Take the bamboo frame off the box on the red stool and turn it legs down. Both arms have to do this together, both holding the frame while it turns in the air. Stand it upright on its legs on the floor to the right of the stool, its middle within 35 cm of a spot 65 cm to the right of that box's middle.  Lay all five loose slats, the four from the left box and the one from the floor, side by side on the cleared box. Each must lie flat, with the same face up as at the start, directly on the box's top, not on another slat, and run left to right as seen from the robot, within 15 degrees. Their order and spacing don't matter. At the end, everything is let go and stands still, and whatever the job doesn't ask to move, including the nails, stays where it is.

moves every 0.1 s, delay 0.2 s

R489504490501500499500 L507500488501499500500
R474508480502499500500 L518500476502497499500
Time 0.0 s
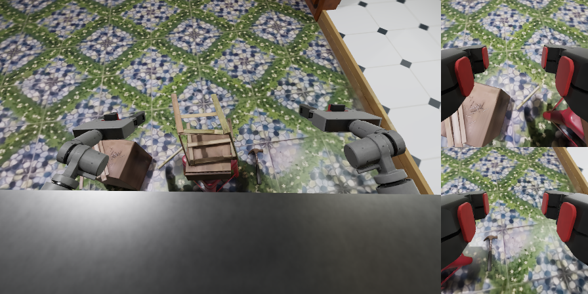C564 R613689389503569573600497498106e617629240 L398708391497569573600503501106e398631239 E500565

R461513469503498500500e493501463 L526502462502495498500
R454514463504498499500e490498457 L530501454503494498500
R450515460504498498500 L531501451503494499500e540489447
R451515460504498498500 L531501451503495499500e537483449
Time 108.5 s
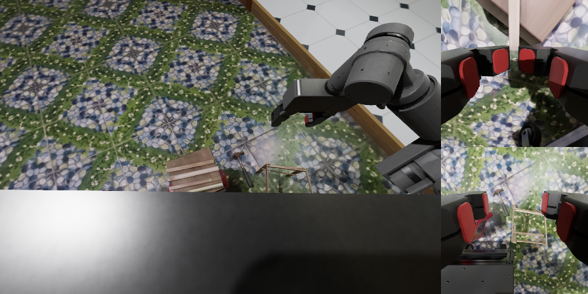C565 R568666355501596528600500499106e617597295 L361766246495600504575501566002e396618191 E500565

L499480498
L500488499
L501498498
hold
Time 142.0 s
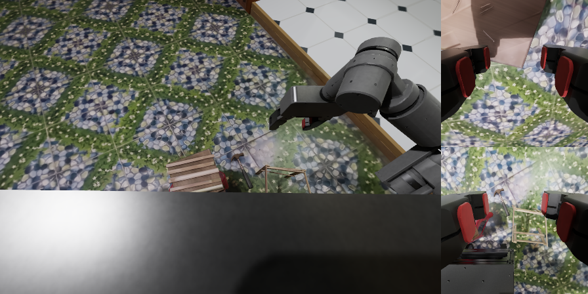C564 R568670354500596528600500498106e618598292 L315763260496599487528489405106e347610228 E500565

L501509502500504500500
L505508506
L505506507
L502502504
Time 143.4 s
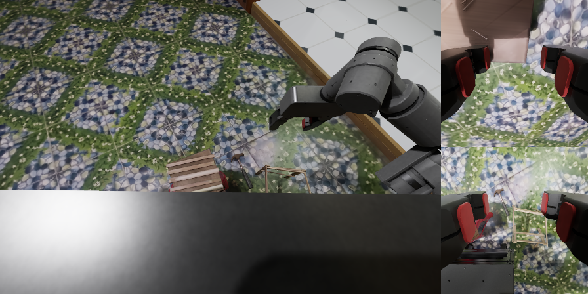C564 R568670354500596528600500498106e618598292 L315768260495599487516488402106e347611231 E500565

hold
hold
L500500501
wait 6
L500500500
L500501500
hold
hold
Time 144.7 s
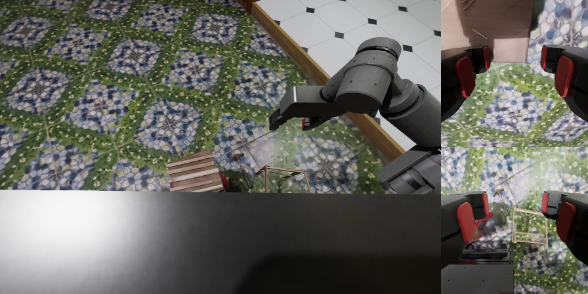C564 R568670354500596528600500498106e618598292 L314768260495599487516488402105e347611232 E500565

hold
L500499500
L500498500
L501498499
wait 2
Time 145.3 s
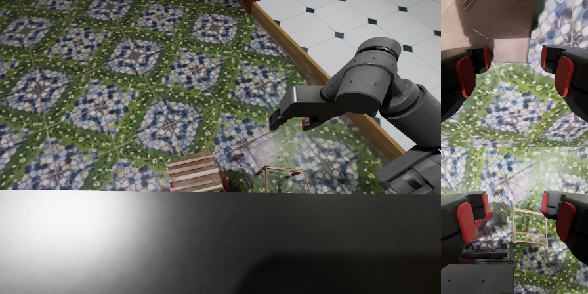C564 R568670354500596528600500498106e618598292 L315768261495599487516488402106e347611232 E500565

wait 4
L501501500
L502501501
L503501501
L503500501
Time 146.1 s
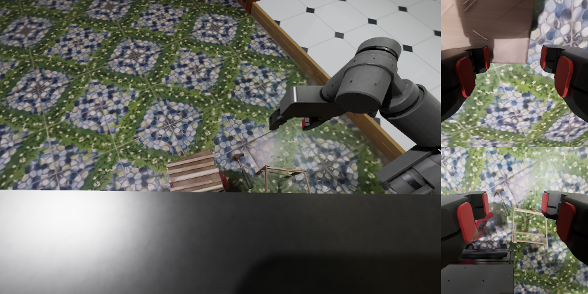C564 R568670354500596528600500498106e618598292 L315768260495599487516488402106e347611231 E500565

L500500500
L500500500
hold
hold
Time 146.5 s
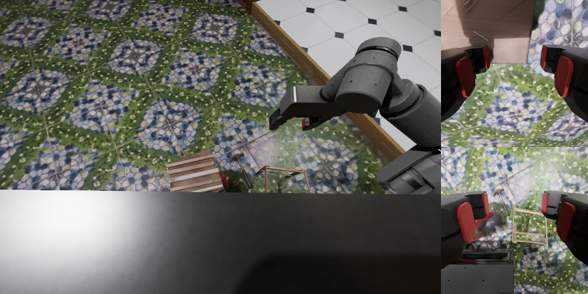C564 R568670354500596528600500498106e618598292 L315768261495599487516488402106e348611231 E500565

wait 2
L501499501
L502499501
L504500501
L503500500
L503500500
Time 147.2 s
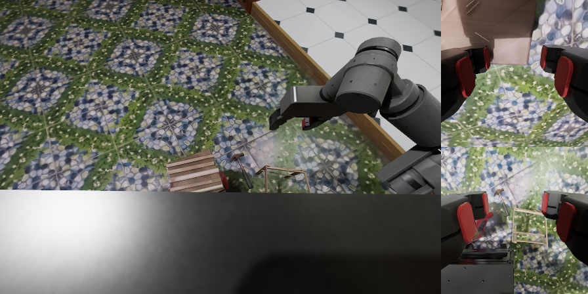C564 R568670354500596528600500498106e618598292 L316768261495599487516488402106e348611231 E500565

L503499501
L504499501
L503500500
L503500500
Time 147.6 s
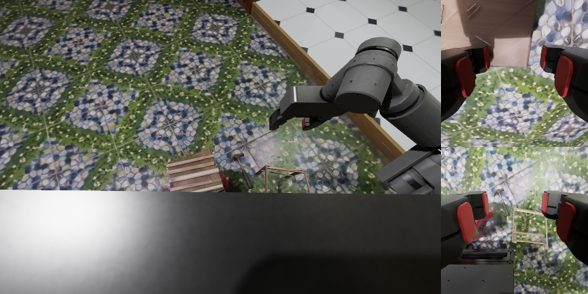C564 R568670354500596528600500498106e618598292 L317768262495599487516488402106e348611231 E500565

L503499501
L504499501
L502500500
L502500500
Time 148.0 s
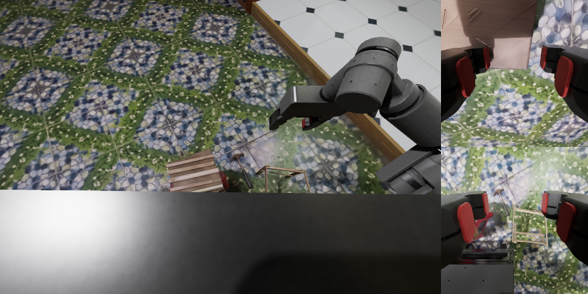C564 R568670354500596528600500498106e618598292 L319768262495599487516488402106e348611230 E500565

L503500502
L504500502
L502499501
L500500500
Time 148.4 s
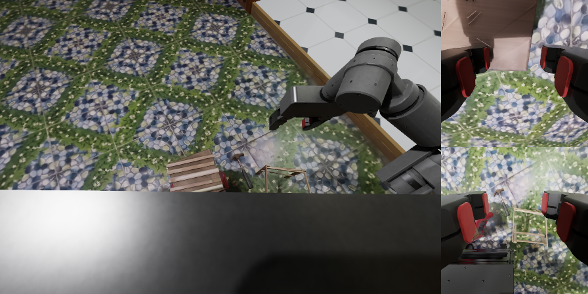C564 R568670354500596528600500498106e618598292 L319768262494599487516488402106e349612230 E500565

L500500500
hold
hold
hold
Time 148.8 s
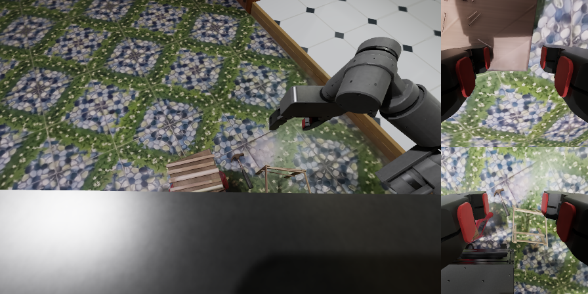C564 R568670354500596528600500498106e618598292 L319768262494599487516488402106e348612230 E500565

L496498499
L491497498
L492497494500496500500
L492496491500492500500
L497498490500487500500
L501500490500484500500
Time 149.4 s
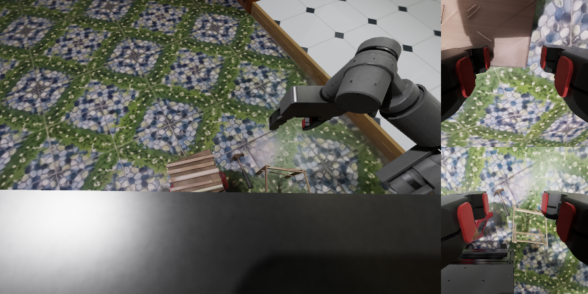C564 R568670354500596528600500498106e618598292 L317767261495599487521488403106e348611230 E500565

L504502494500488500500
L507503498500492500500
L506502501500496500500
L506501502
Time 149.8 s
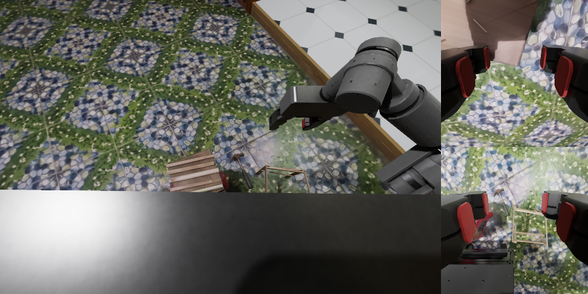C564 R568670354500596528600500498106e618598292 L318767257498599486538488408106e349612229 E500565

L503500502
hold
hold
hold
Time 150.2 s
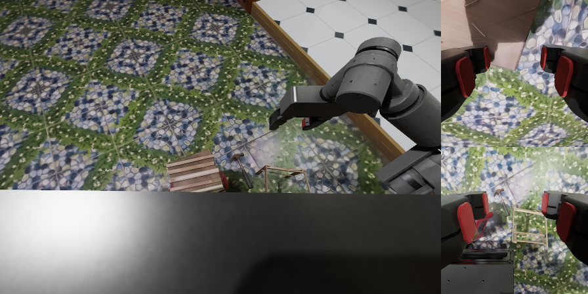C564 R568670354500596528600500498106e618598292 L319768258498599486539488409106e349612229 E500565

L501500499
L502500498
L502500498
L503500498
L504500499
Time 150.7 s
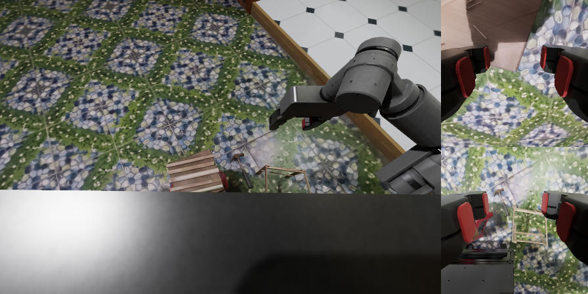C564 R568670354500596528600500498106e618598292 L320768258498599486539488409106e350612228 E500565

L504500500
L503500500
L503500500
L504500501
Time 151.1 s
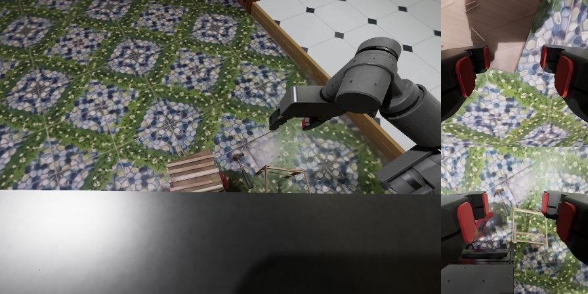C564 R568670354500596528600500498106e618598292 L321768258498599487539488409106e350612228 E500565

L503500500
L502500500
L503500500
L504499501
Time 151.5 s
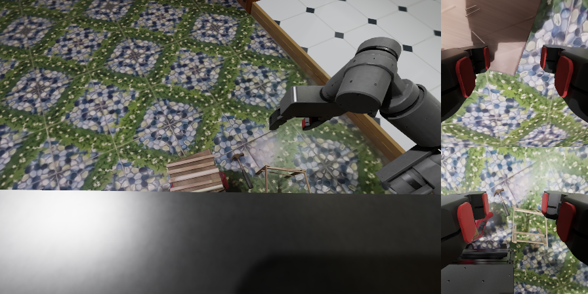C564 R568670354500596528600500498106e618598292 L322768258498599487539488409106e350613227 E500565

L503499500
L502500500
L503500500
L504500501
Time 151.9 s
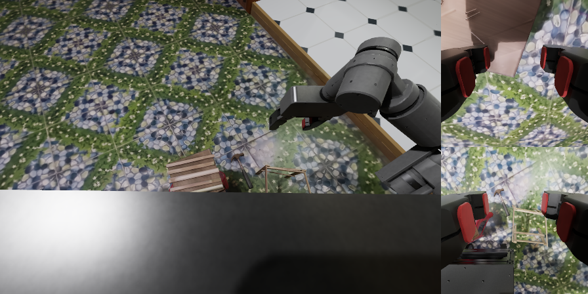C564 R568670354500596528600500498106e618598292 L323768258498599487539488409106e351613227 E500565

L503500501
L503500500
L503500500
L504500500
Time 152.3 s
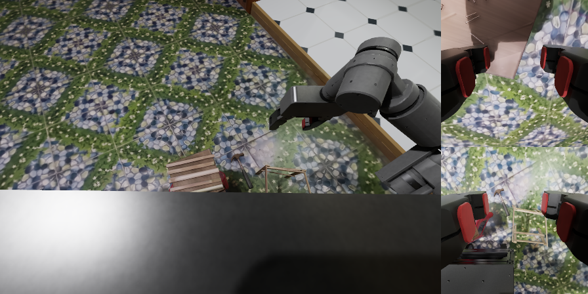C564 R568670354500596528600500498106e618598292 L325768259498599487539488409106e351613226 E500565

L502499500
L503500500
L504500501
L504500501
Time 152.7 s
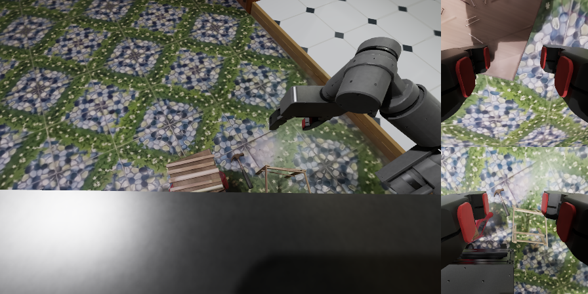C564 R568670354500596528600500498106e618598292 L326768259498599487539488409106e352614226 E500565

L502500500
L502500500
L504499501
L504499501
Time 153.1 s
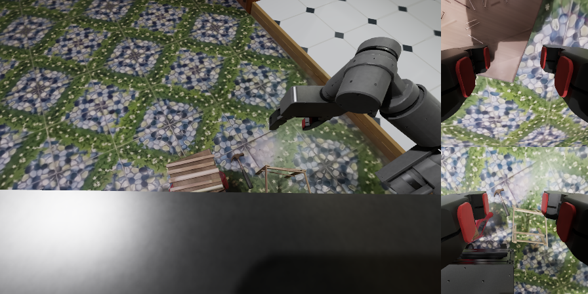C564 R568670354500596528600500498106e618598292 L327768260498599487539488409106e352614226 E500565

L501500500
hold
hold
hold
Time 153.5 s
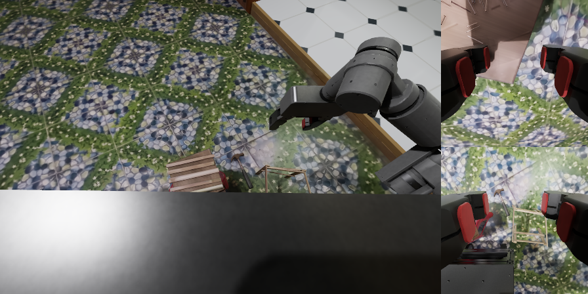C564 R568670354500596528600500498106e618598292 L328768260498599486539488409106e352614226 E500565

L502500500
L504500501
L504500501
L502500501
L502499500
L503499501
L504500501
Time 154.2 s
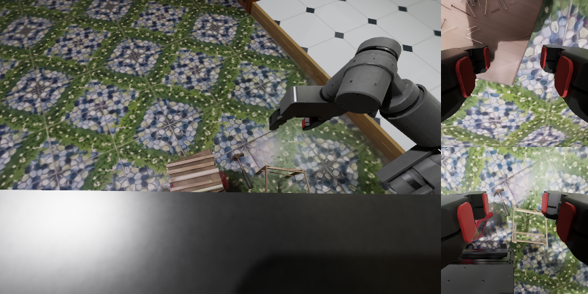C564 R568670354500596528600500498106e618598292 L329768260498599487539488409106e353614225 E500565

L502500500
L502500500
L503500501
L504500501
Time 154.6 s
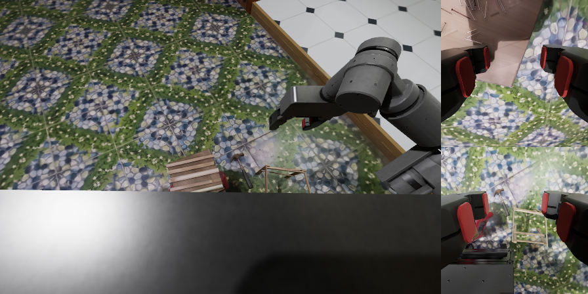C564 R568670354500596528600500498106e618598292 L330768261498599486539488409106e353615225 E500565

L503500501
hold
L501499501
L500499501
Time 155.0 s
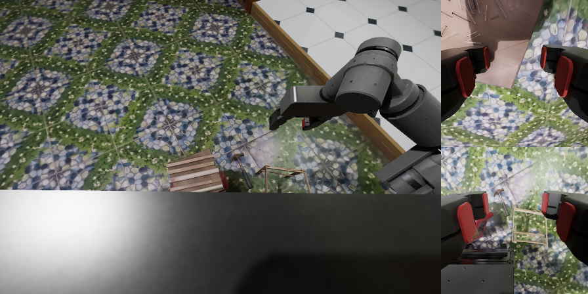C564 R568670354500596528600500498106e618598292 L332768261498599486539488409106e354615225 E500565

L497500500
L496500499
L498500499
hold
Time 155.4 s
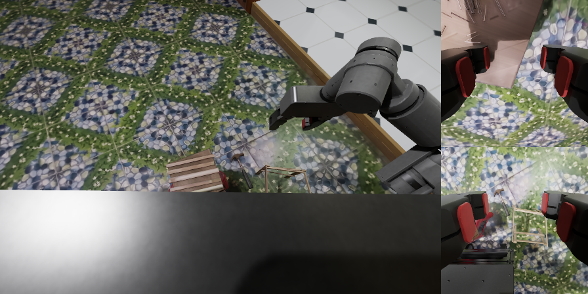C564 R568670354500596528600500498106e618598292 L331768261498599486539488409105e354615225 E500565

hold
L500499500
L500498500
hold
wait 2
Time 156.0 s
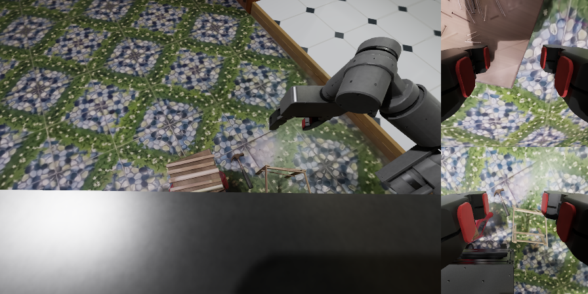C564 R568670354500596528600500498106e618598292 L331768261498599486539488409106e353615225 E500565

hold
L498500501
L497500502
L497500505
L497500507
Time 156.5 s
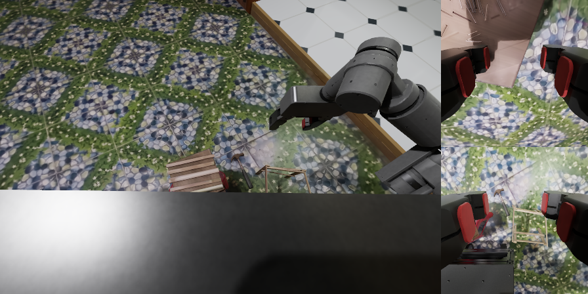C564 R568670354500596528600500498106e618598292 L330767261498599486539488409106e353615226 E500565

L499500506
L500500504
L500500502
hold
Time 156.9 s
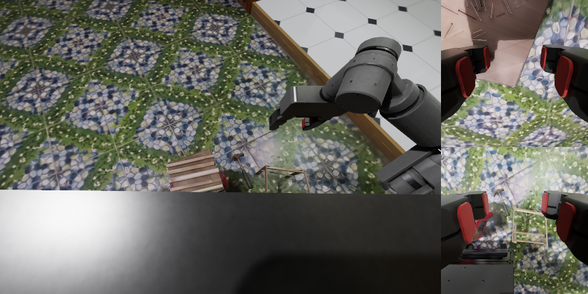C564 R568670354500596528600500498106e618598292 L329768263498599486539488409106e353615228 E500565

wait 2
L501499502
L501500504
L500500503
L501500502
L503500501
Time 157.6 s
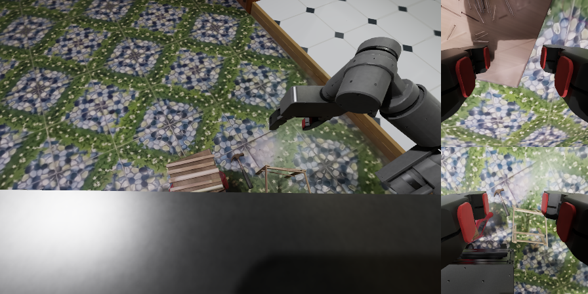C564 R568670354500596528600500498106e618598292 L330768264498599486539488409106e353615229 E500565

L502500502
L502500501
L503499502
L504499502
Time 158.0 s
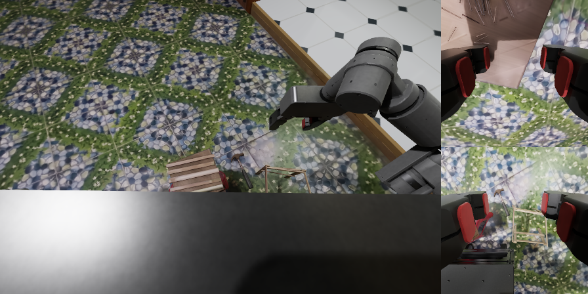C564 R568670354500596528600500498106e618598292 L330768265498599486539488409106e353615229 E500565

L502500501
L502500501
L503500501
L504500501
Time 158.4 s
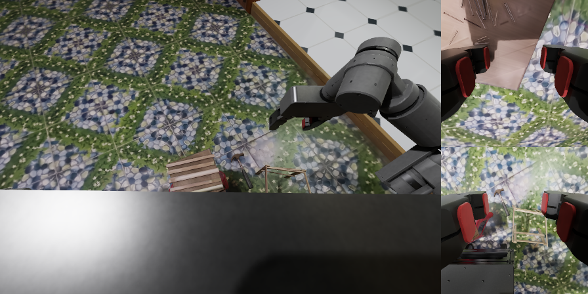C564 R568670354500596528600500498106e618598292 L332768265498599486539488409106e353615229 E500565

L503500501
L502500501
L503500501
L504499501
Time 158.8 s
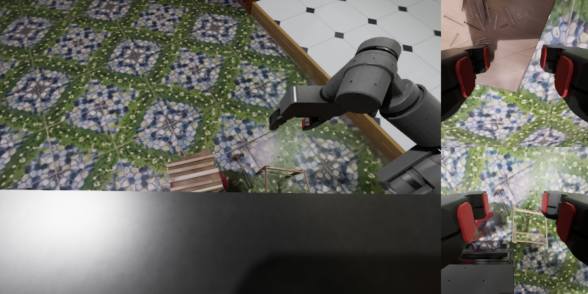C564 R568670354500596528600500498106e618598292 L333768266498599486539488409106e354616229 E500565

L502499501
L502500501
L503500501
L503500501
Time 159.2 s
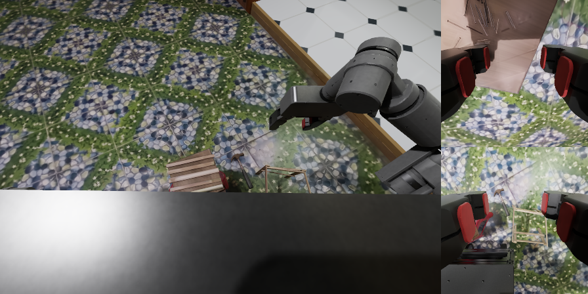C564 R568670354500596528600500498106e618598292 L334768267498599486539488409106e354616229 E500565

hold
hold
hold
hold
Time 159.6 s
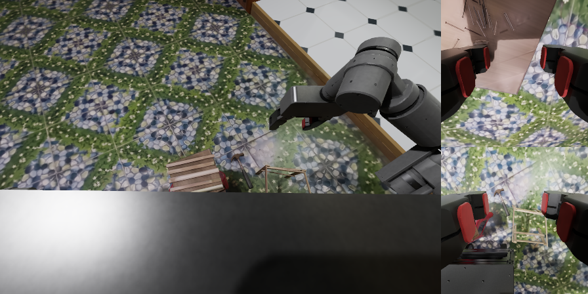C564 R568670354500596528600500498106e618598292 L335768266498599486539488409106e355616229 E500565

L501500500
L503500501
L504499502
L503499502
L503500502
L504500502
L503500501
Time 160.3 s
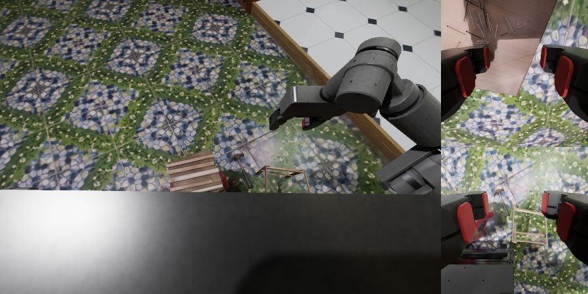C564 R568670354500596528600500498106e618598292 L336768267498599486539488409106e355617229 E500565

L502500501
L503500502
L504500502
L502499501
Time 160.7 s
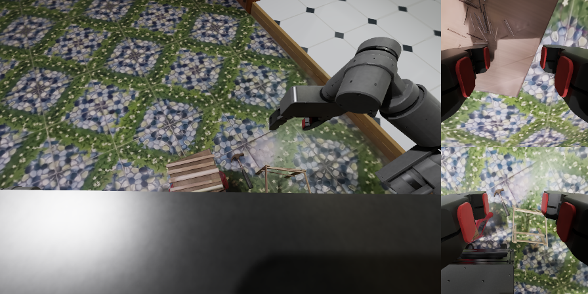C564 R568670354500596528600500498106e618598292 L337768268498599486539488409106e356617229 E500565

L502499501
L503500502
L502500501
hold
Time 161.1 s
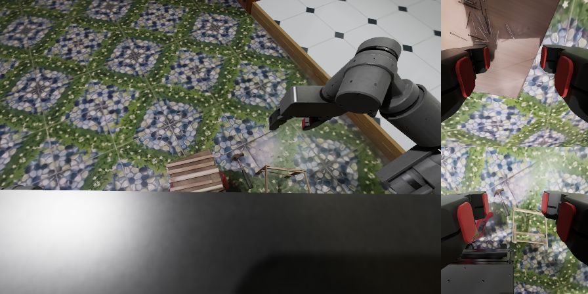C564 R568670354500596528600500498106e618598292 L338768268498599486539488409106e356617230 E500565

hold
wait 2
L500498500
L499496500
L499489500
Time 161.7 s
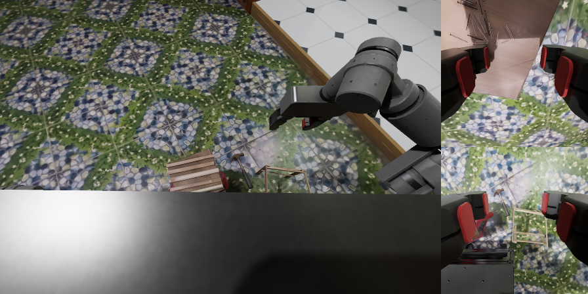C564 R568670354500596528600500498106e618598292 L339767269498599486539488409106e356617229 E500565

L500483499
L508477506
L515473513
L523477520501500498500
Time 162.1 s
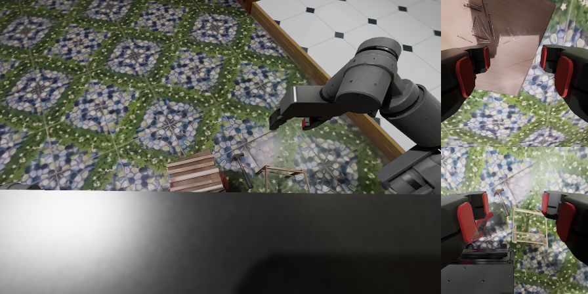C564 R568670354500596528600500498106e618598292 L340761270498599486539488409106e355616227 E500565

L529482524502500497500
L533489525502500496500
L534494526502499495500
L534496527502499495500
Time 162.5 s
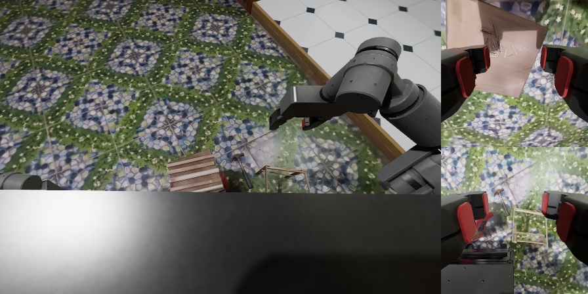C564 R568670354500596528600500498106e618598292 L351753279501599488539489408106e356617229 E500565

L535496528502500496500
L535496527502500496500
L535496527502499496500
L520497516
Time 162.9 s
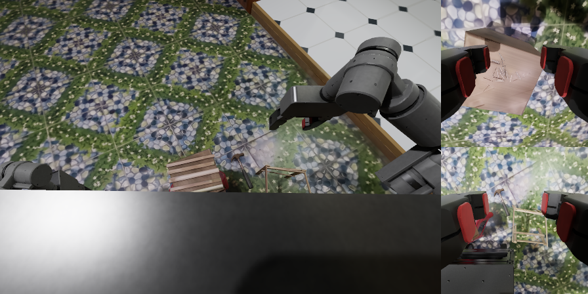C564 R568670354500596528600500498106e618598292 L366752290508599491539488409106e359619234 E500565

L506499505
hold
hold
hold
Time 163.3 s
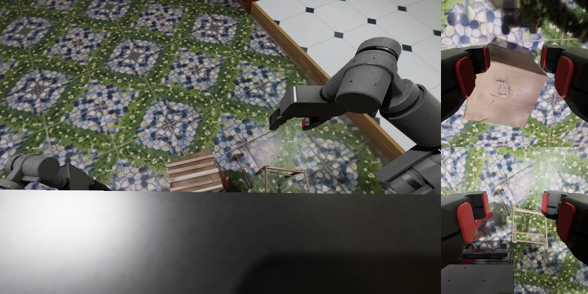C564 R568670354500596528600500498106e618598292 L372751295511599493539489409106e361621237 E500565

L496507494500502500500
L493514488500504500500
L490519482500505500500
L489522480500506500500
L488523478499506500500
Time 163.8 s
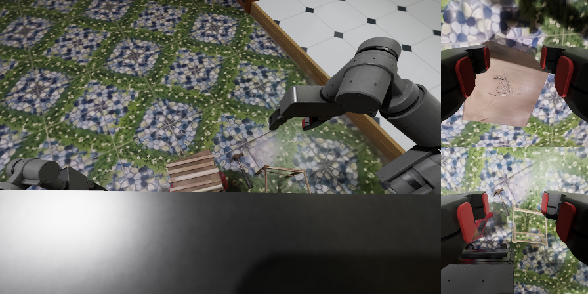C564 R568670354500596528600500498106e618598292 L369756291510599492535489407106e360620235 E500565

L488523479500506499500
L490517488500503499500
L491512494
L493507499
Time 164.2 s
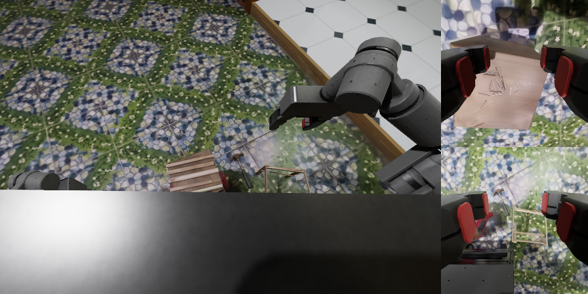C564 R568670354500596528600500498106e618598292 L363765281510599490527487405106e359620234 E500565

L494505500
L497502499
hold
hold
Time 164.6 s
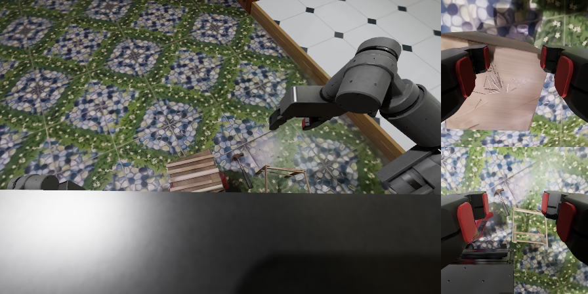C564 R568670354500596528600500498106e618598292 L361768281510599490528487405106e359620235 E500565

hold
L499500500
L497500499
L497500500
L497500499
L497500498
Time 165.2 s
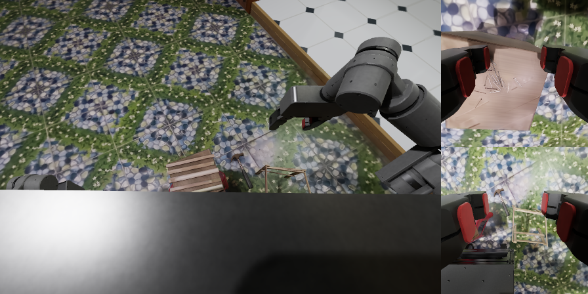C564 R568670354500596528600500498106e618598292 L360767281510599490527488405106e359619235 E500565

L497500500
L497500499
L497500498
L497500499
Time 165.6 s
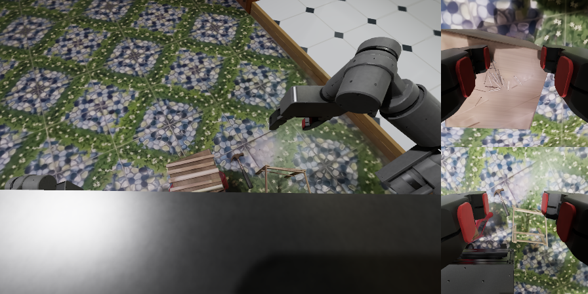C564 R568670354500596528600500498106e618598292 L359767281510599490527488405106e358619235 E500565

L497500499
L497499499
L497499498
L499500499
